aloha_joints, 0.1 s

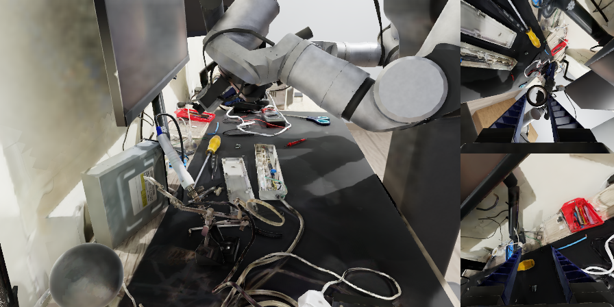R joints 8 -27 1 -113 -27 30 -57, 445 -297 118, 90 8 -43, -15 -87 -47, 65. L joints -35 19 -12 -96 73 82 12, 377 -55 210, 6 -82 -57, 68 -39 63, 43. Camera 337 750 406, 8 -91 -41, -100 -9 -1
[-0.615, 0.335, -0.206, -1.673, 1.279, 1.432, 0.216, 0.42, 0.140, -0.473, 0.010, -1.973, -0.466, 0.528, -1.003, 0.63]

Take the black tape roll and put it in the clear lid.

[-0.615, 0.335, -0.206, -1.673, 1.279, 1.432, 0.216, 0.00, 0.247, -0.443, 0.056, -2.028, -0.486, 0.376, -1.022, 0.64]
